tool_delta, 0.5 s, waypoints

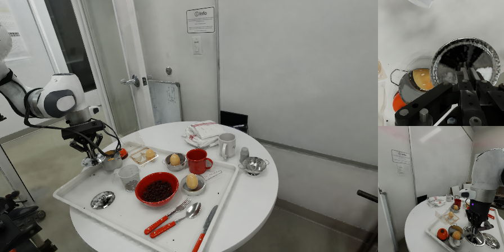R -455 466 710, -2 100 0, -90 -2 -44, 2. Camera 598, -4 46 89, 100 9 0

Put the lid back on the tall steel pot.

R460453511501501500498
